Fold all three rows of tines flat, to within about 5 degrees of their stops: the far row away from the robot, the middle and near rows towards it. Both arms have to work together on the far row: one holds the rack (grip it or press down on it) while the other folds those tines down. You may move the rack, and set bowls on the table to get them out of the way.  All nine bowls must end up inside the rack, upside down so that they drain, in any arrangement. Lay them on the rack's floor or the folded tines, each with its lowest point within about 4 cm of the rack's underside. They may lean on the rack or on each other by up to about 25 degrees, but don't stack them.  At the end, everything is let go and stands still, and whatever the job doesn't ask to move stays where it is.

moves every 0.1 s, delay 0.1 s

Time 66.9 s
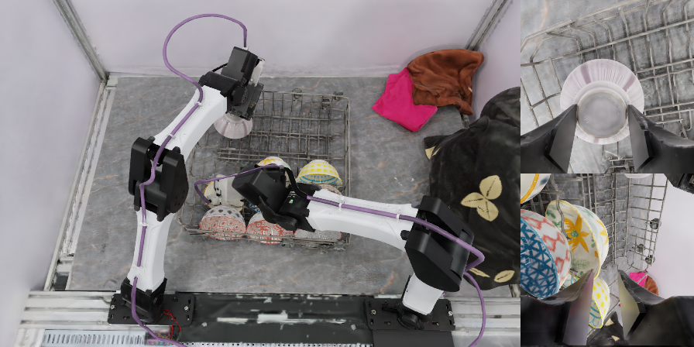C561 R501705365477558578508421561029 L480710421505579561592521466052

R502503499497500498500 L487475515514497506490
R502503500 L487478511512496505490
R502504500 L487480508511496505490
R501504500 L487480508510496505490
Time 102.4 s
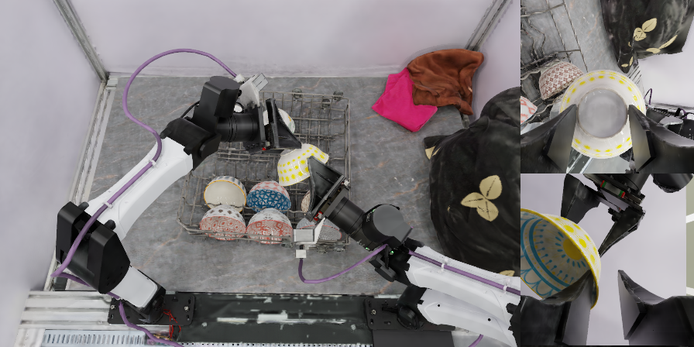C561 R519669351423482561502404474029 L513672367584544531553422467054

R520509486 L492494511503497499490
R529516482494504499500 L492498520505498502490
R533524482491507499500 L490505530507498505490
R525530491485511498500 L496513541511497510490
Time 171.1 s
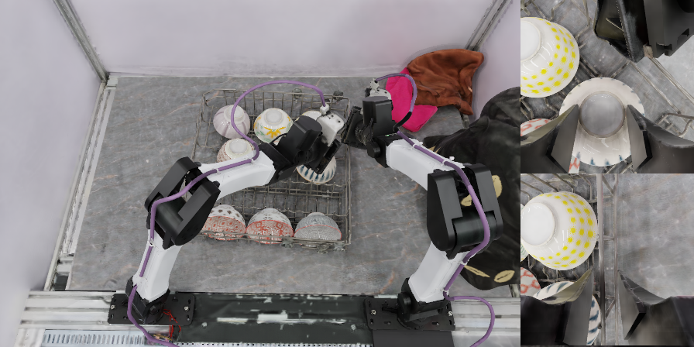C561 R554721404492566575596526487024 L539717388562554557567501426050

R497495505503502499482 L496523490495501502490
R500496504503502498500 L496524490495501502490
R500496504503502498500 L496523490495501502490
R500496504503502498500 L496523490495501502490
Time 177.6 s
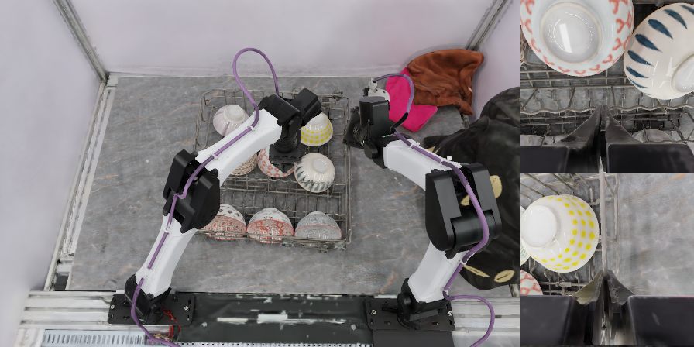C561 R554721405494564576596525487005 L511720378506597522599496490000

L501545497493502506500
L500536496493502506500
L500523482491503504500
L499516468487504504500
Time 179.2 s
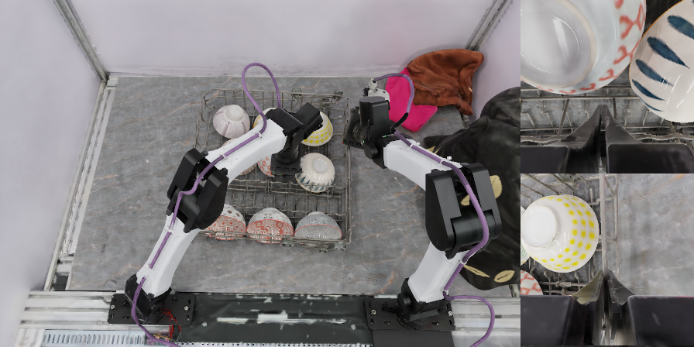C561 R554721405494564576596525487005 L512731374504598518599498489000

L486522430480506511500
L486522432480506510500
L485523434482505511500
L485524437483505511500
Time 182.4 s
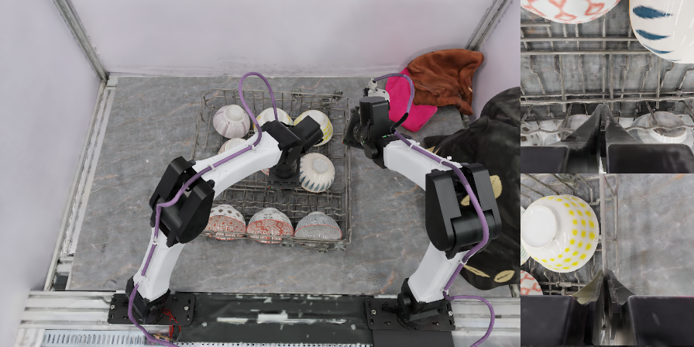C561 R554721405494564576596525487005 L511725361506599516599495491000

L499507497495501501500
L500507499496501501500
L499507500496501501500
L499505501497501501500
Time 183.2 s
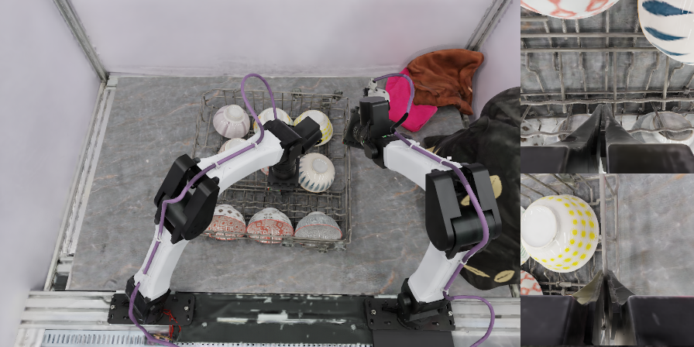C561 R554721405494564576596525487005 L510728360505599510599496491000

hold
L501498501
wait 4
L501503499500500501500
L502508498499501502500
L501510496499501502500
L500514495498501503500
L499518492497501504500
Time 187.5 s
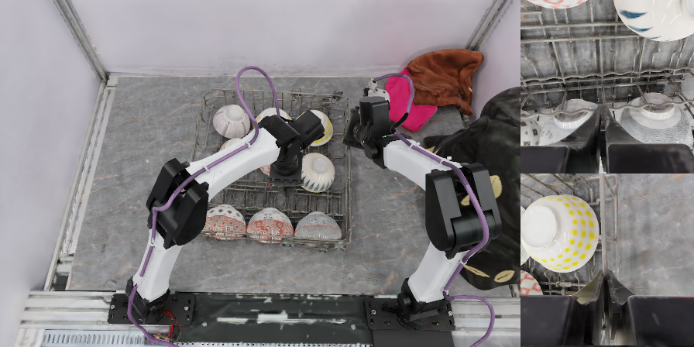C561 R554721405494564576596525487005 L513719360511598514599491488000

L494509497
L496507499
L498503501
L500501502
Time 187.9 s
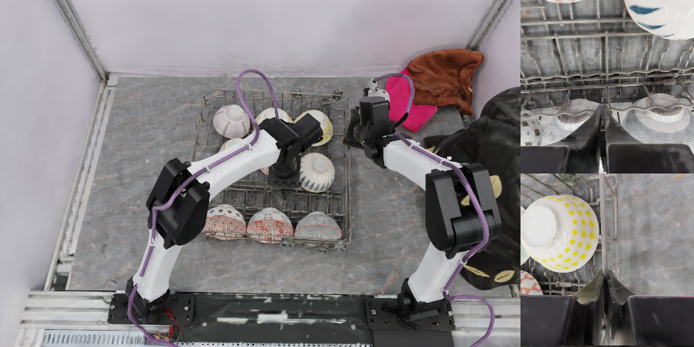C561 R554721405494564576596525487005 L511721358509599513599493488000

hold
hold
hold
hold
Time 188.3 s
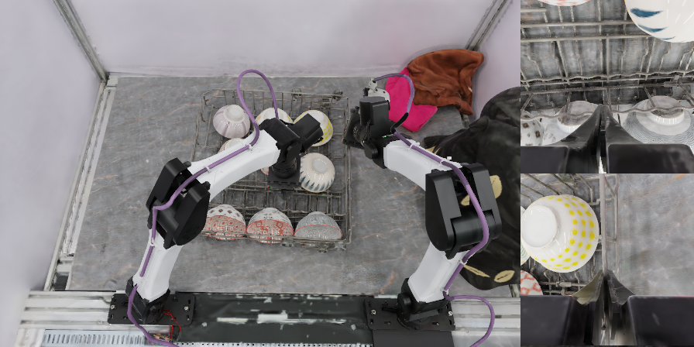C561 R554721405494564576596525487005 L511722359509599514599493488000

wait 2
R500500500500500500528 L491489506504502499500
R500500500500500500528 L482479513508504498500
R500502499499500500524 L473469519513506497500
R503532488488500497500 L476464521513506495500
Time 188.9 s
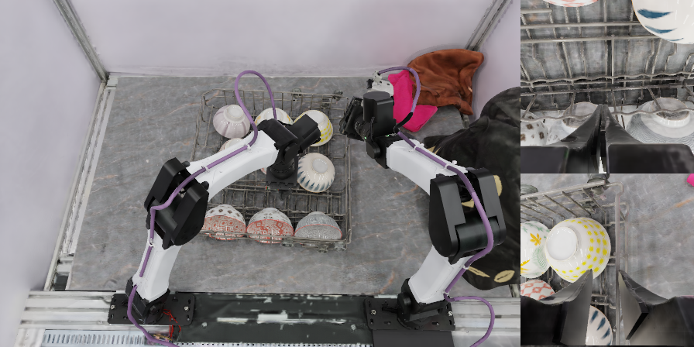C561 R553708409492551586595530491031 L508722360508599515599494488000

R505564478478500494500 L477460523516507494500
R507573474475500493500 L487472516512507496500
R506568474476500494500 L492486510508506499500
R506555474479500495500 L489483513509506499500
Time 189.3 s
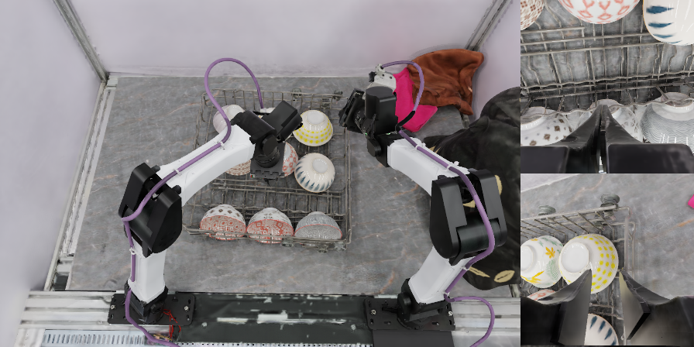C561 R552708411491549587595531492032 L502712365513596526598491484000

R506541476483500496500 L482476517511507498500
R505529479487500497500 L480473517512507497500
R507521475487500496500 L477463522515507496540
R508512473487500497500 L477461523517509495540
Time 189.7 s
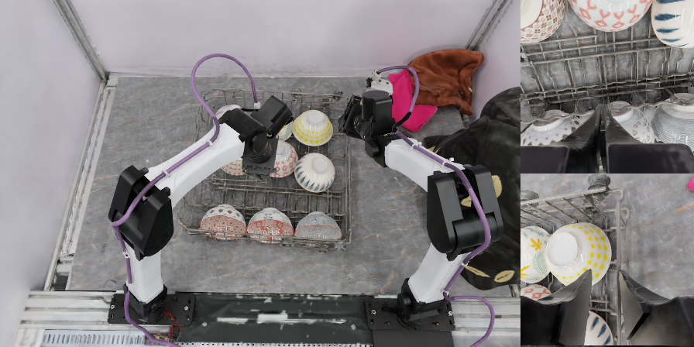C561 R553713410493554584595529490032 L497708368515594531598491480003

R509505469487499497500 L475461524517510496540
R507495475491499498500 L479469521515509497537
R499474482500497497500 L480467521515509497533
R492464483505496496500 L481467521516510497521
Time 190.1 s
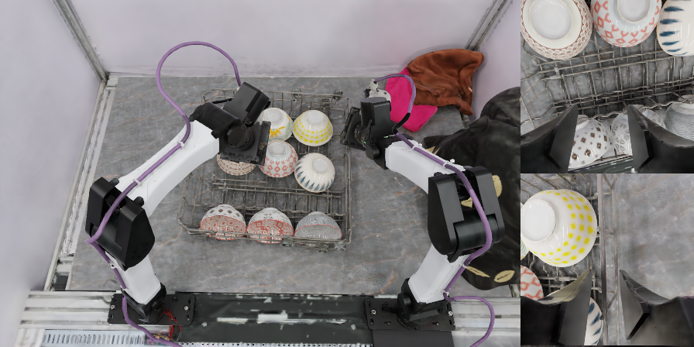C561 R554720402494566575596525486032 L489698374520588543596491475062

R488463481506494494500 L477464523517511496500
R489469483506494494500 L482467520515509496500
R485475482506493491500 L483464520516510495500
R482479480507492489500 L484464521516511495500
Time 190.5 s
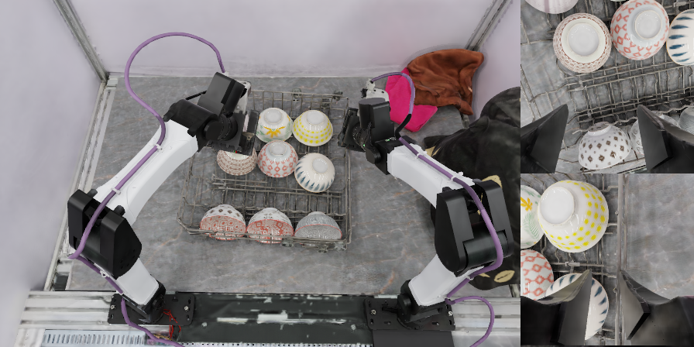C561 R551714397492564576597522492032 L480691380523582553595493470073

R475480477508490487500 L480463523517512495500
R480480481508492488500 L484466520515511496500
R482479482509492487500 L485464519517512496500
R482477482510492486500 L487463519519514495500
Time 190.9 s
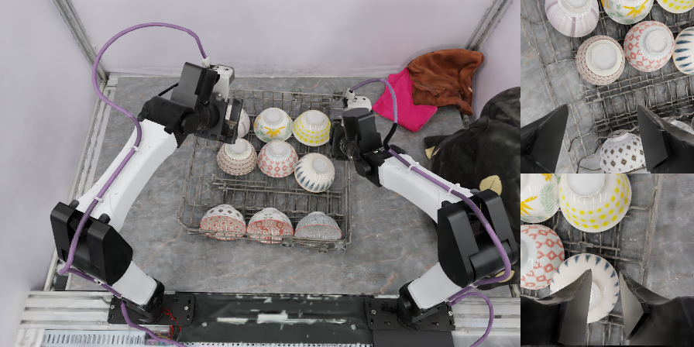C561 R542713390489563577599513504032 L472683385527575560593494465073

R479477480511491485500 L484461520520513495500
R474476477512490485500 L487464517521512495500
R475476476512490484500 L496468512521513495500
R478476479512491485500 L503475508518513495500
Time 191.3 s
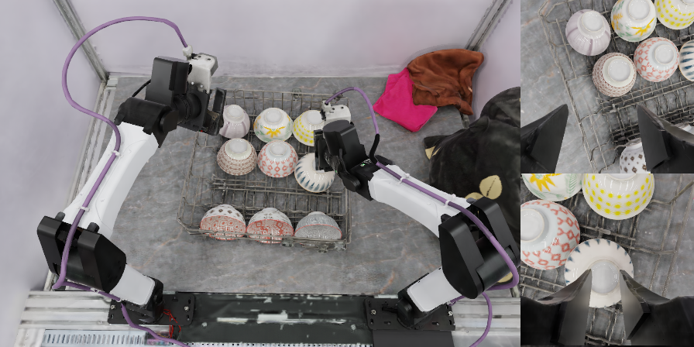C561 R533712382487561578599500517032 L465676389533565568591496459073

R477475479512491485500 L506479507514511496500
R478476478512491485500 L506481508511508497500
R480477479511492485500 L507484507509507498500
R479477477511491485500 L507487505507506498500
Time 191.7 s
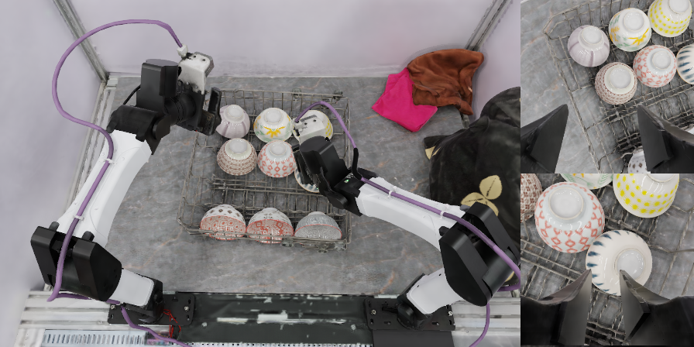C561 R523711374483557580594485530032 L465673390539559571588498453073

R479477477511491484500 L506488504506505498500
R480476480511492486500 L505488503506504498500
R477475479512492485500 L504489503505504498500
R474474480512492485500 L502491502504502499500
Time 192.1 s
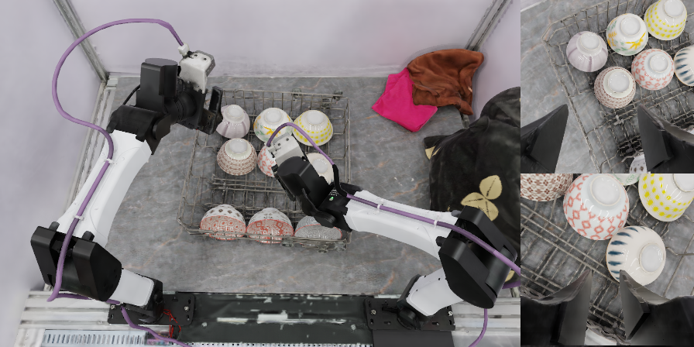C561 R514710364480555581586470542032 L466672391542556571587498451073

R474474483512492487500 L501494501503501499500
R471474483512492487500 L501497500
R472474482512492486500
R473473484511492487500
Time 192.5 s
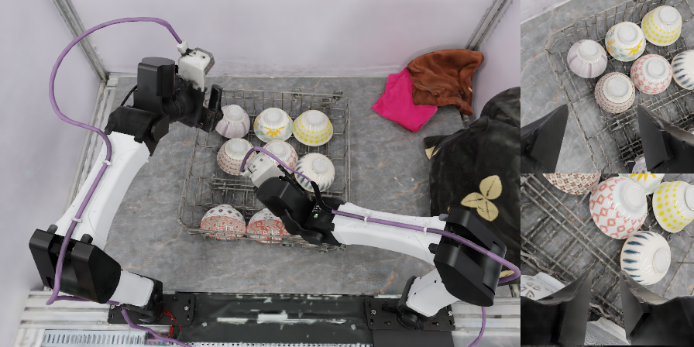C561 R505709356477553582575456550032 L467669391543553573586499449073

R470473481511491487500 L500503500
R471473481511491486500 L500503499
R473474482511492487500 L500503500
R470475480511491486500 L500502500
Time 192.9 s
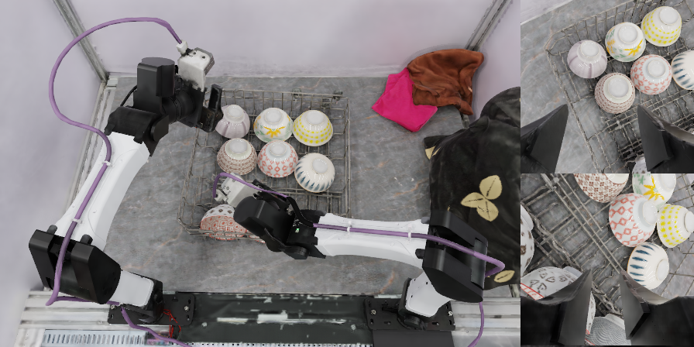C561 R495707348473551582561444556032 L467669391544553573586499449073

R471475479511491486500
R473475481511492487500
R471475479511491486500
R471475478511491486500
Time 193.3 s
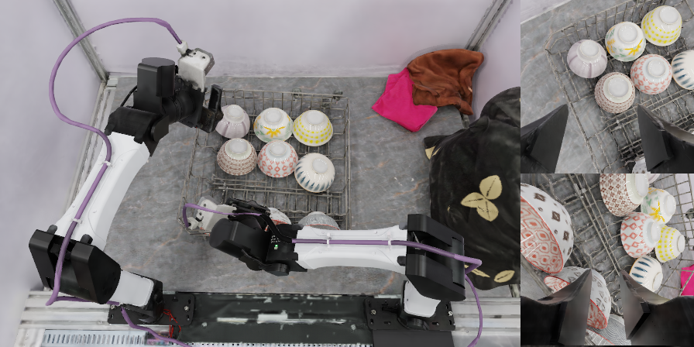C561 R485706340469550581545433559032 L467670391543553573586499449073

R473475480511492487500
R475483485512490485500
R481491492512489484500
R486492498511491487500
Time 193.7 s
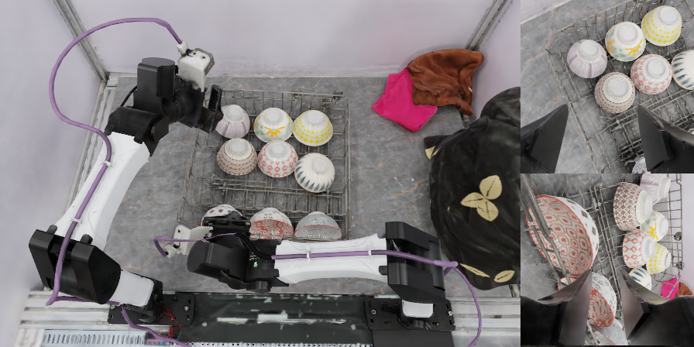C561 R476706333466550580527424559032 L467670391543553573586499449073

R489493504510493490500
R489490506509494495500
R490490507508495497500
R493494507507496498500
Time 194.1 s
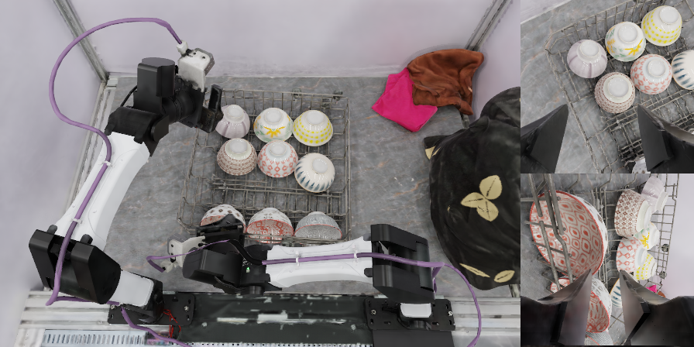C561 R474709333465550579511418557032 L467670391543553573586499449073

R496498507505497497500
R497501507505497497500
R496500506504497497500
R496499505504497498500
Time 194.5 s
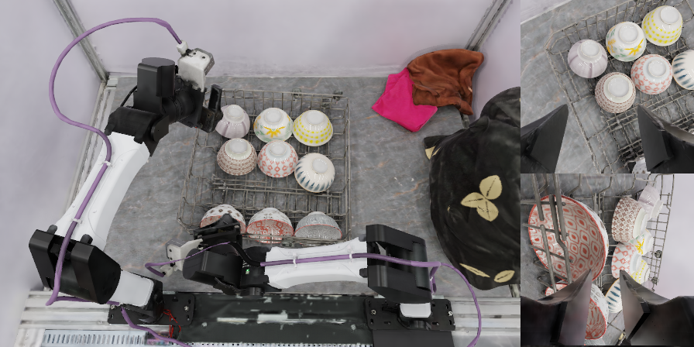C561 R473710334463549579505416554032 L466670391543553573586499449073

R496498505503497499500
R496496505
R497495504
R497493504
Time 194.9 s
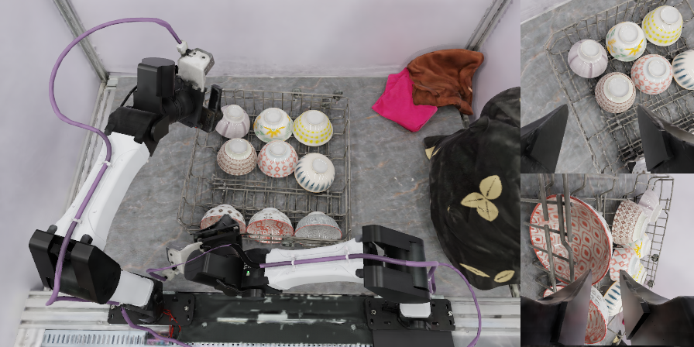C561 R473712334462548579501415553032 L466670391543553573586499449073

R498493504
R498494504
R499494504
R499494504
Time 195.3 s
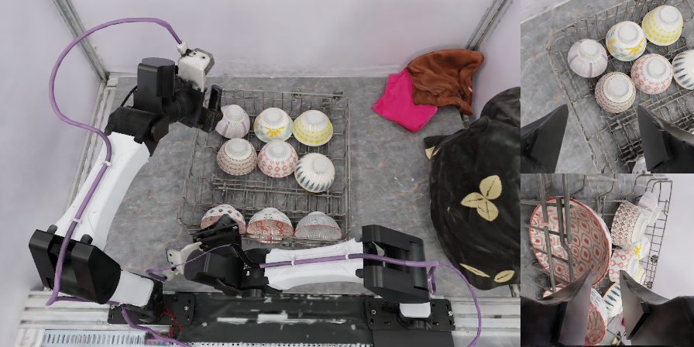C561 R473711334461548579501415552032 L466670391543553573586499449073

R499495504
R499495502
R499495501
R499496500
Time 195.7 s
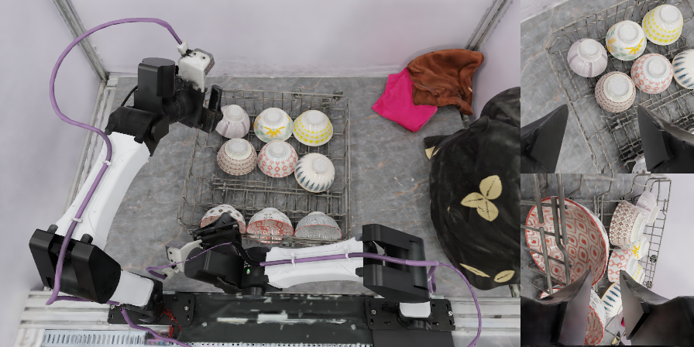C561 R473711335462548579501415552032 L466670391543554573586499449073

R499496500
R499496500
R499496500
R499496500
R499496500
R499496500
R499496500
R499496500
R499496500
R500497500497500501500
R501497500493499500500
R500500503493499500500
R501503505493500500500
R499509511495502499500
R495513514496503499500
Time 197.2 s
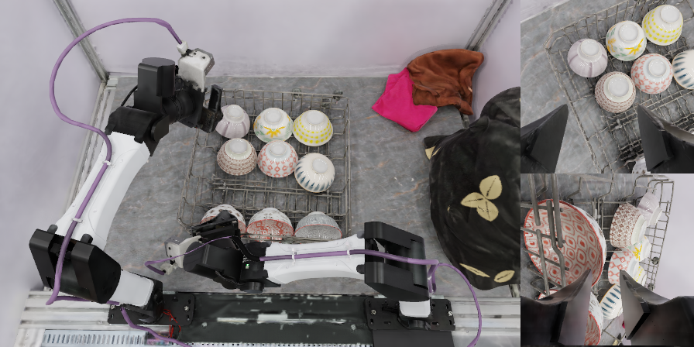C561 R472711337461550578501416555032 L466670391543554573586499449073

R492517518496504498500
R492526519496504497500
R496529514496503495500
R502530513496503494500
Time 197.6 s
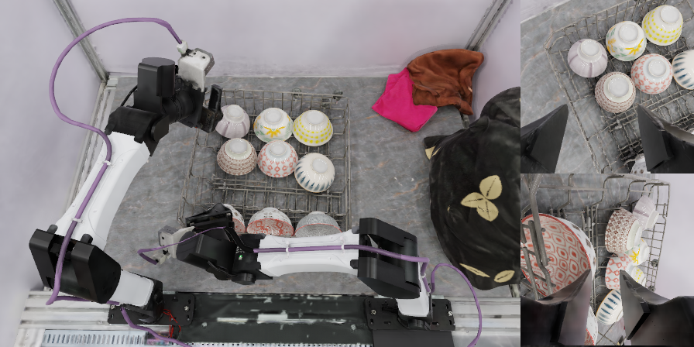C561 R468709340461549578505417555032 L466670391543554573586499449073

R507530512497504494468
R510530512498504493468
R512527512501504493479
R510520507503503495500
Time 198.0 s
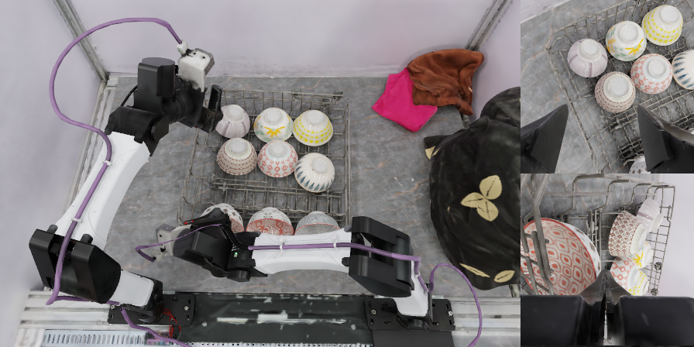C561 R467712343463551578505418556000 L466670391543554573586499449073

R507512500507502496500
R507511499509501495500
R508504497512501494500
R506498495513501494500
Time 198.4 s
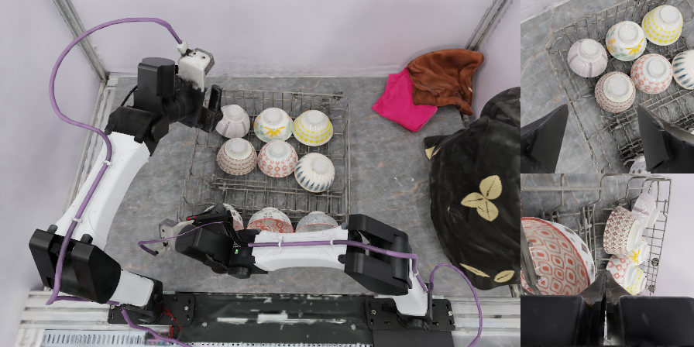C561 R468712345465547581506415552000 L466670391543554573586499449073

R505489491515501494500
R504482488516501495500
R506474492513501495500
R508466497510501496500
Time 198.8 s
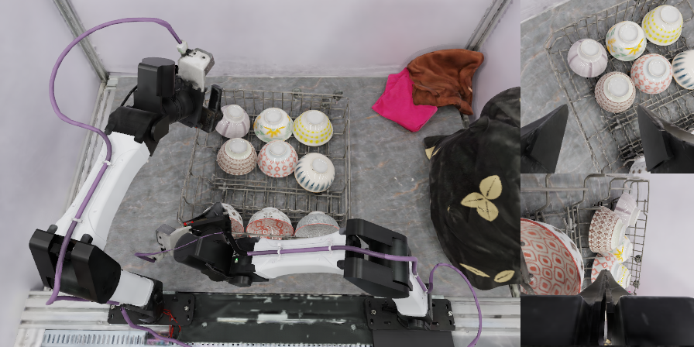C561 R468707344466538586504409541000 L466670391543554573586499449073

R510457501507501497500 L501500499499500500500
R510446503505500498500 L502500499
R509448503504500499500 L502500499498500499500
R518452505507496499500 L507502497493500497500
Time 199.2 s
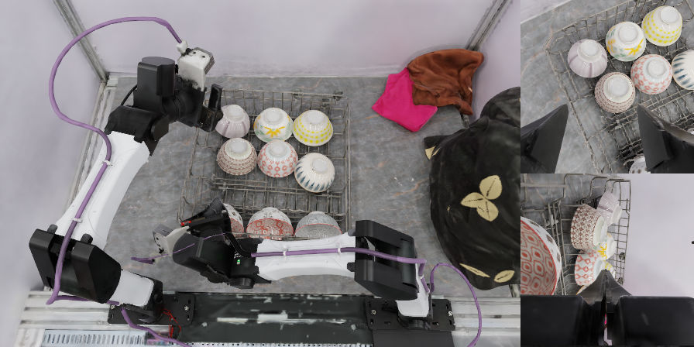C561 R468697344465533588502407536000 L466669391543553573586499450073

R529462505510491498500 L514503494489500494500
R528477504510491496500 L514503493489500494500
R530480506512487497500 L520505488486501492500
R526479507513484500500 L522506485484502491500
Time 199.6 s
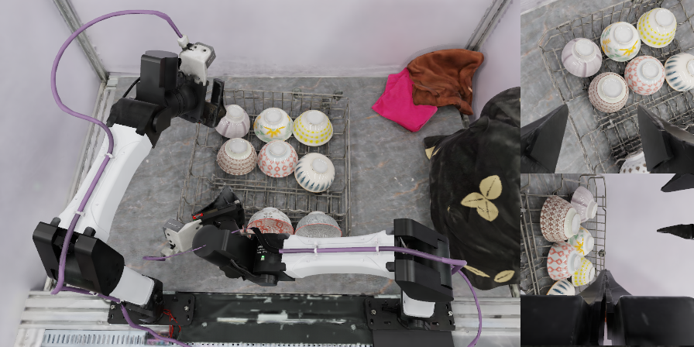C561 R476685345461526588500404528000 L468669392544556570587493451073

R522487505512484499500 L521504487486502491500
R523480505513482500500 L523505486484502490500
R521473505515480502500 L524506484482501490500
R519482502513481501500 L522504486485501491500
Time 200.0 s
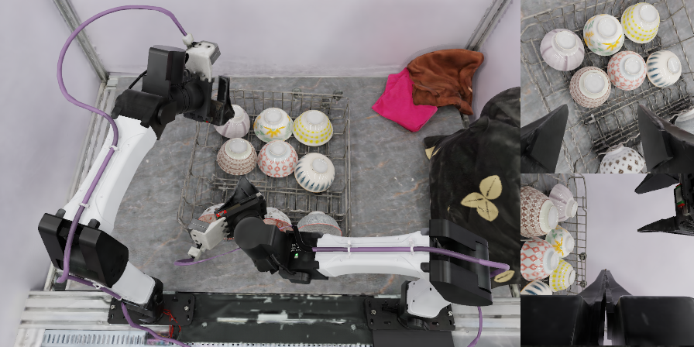C561 R486680347450517585496401517000 L473669390548561563586480453073

R523482503514480501500 L523505485483502490500
R523483501515478501500 L524505483482502489500
R518491499513480499500 L521503486484502491500
R522493499514479499500 L523504484483502490500
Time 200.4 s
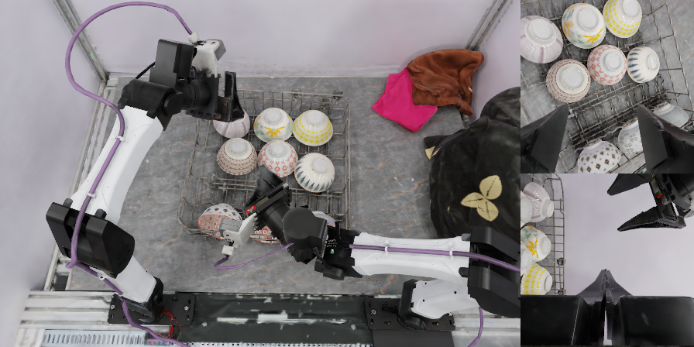C561 R497674351439506579495400504000 L479669389553564555584467458073

R522494498516476500500 L525504482482502489500
R519502497513478499500 L521503484484502491500
R523501497514478499500 L523503484483502490500
R520496492516475500500 L524502483482502489500
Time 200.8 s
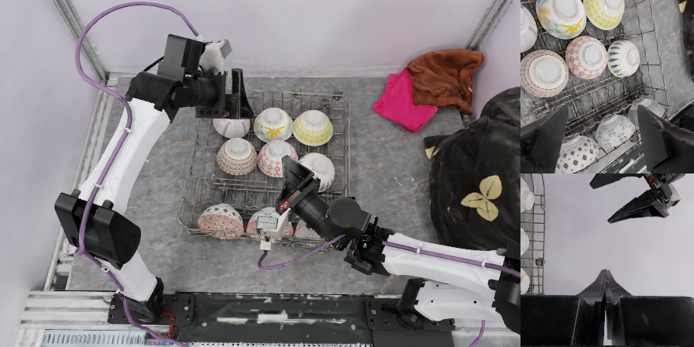C561 R508671355430496572496401491000 L485670387558567547581455463073

R516501490513476499500 L521502484484502490500
R517502491513477498500 L524502483483502489500
R512501488513476498500 L527501482481502489500
R504506486509479498500 L530500481479502487500
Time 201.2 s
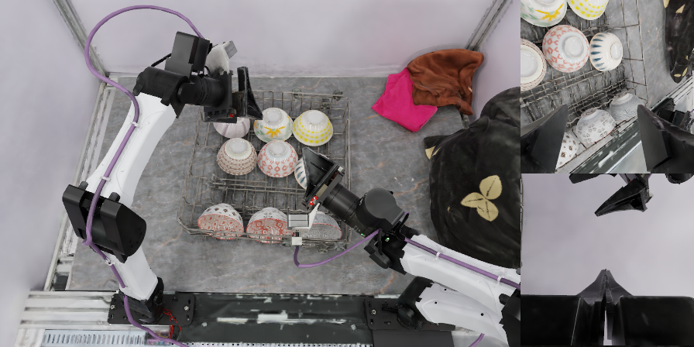C561 R517668357421487560499403478000 L490671385563567539577444471073

R499509486505484498500 L532500481478502486500
R490508483502487498500 L523501482482502489500
R490510485501490498500 L521499483483502490500
R493512489500493498500 L519497485485502490500
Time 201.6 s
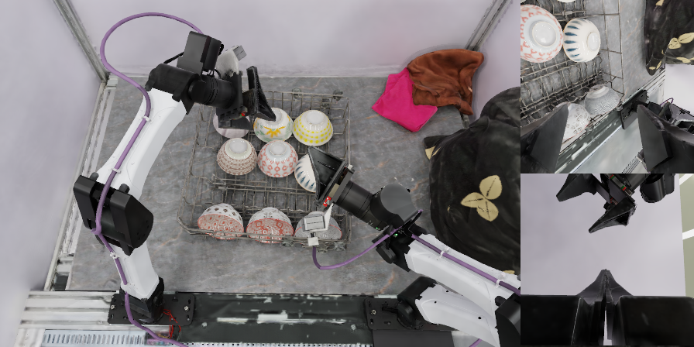C561 R520667356415484551501404471000 L497672382570566528571432481073

R495513492499495498500 L519496485486502491500
R496513494499496498500 L517499486488502492500
R497510497499498498500 L515499488489502493500
R498506499 L514498489490502493500
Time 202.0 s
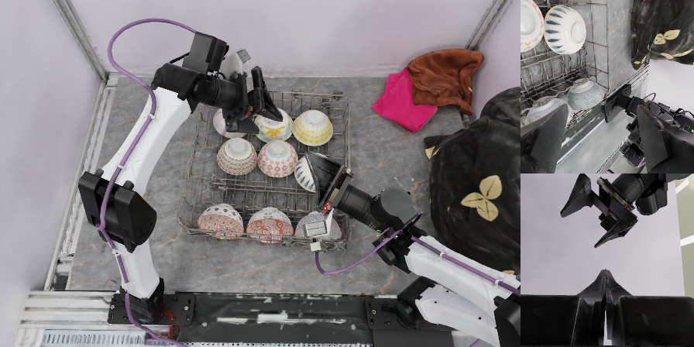C561 R519669354413484547502404471000 L501671380574564522567426490073

R498504500 L514499490491503493500
R499502501 L515500490491503493500
L514499491492503493500
L511499492494503494500
